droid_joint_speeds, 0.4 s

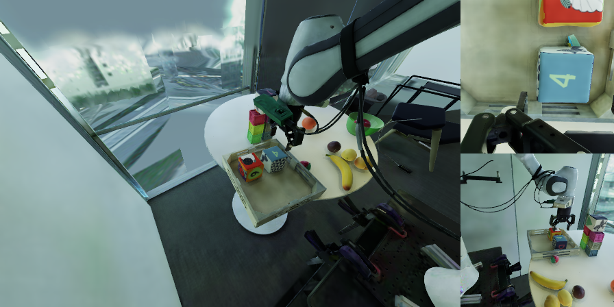R joints 25 14 -18 -123 11 136 105, 562 70 143, -1 2 -100, 99 -15 -1, 87. Camera 311 446 516, 59 -37 -72, -54 -84 -1

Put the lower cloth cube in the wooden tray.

[0.01, -0.45, 0.02, -0.11, -0.22, -0.30, 0.17, 0.00]
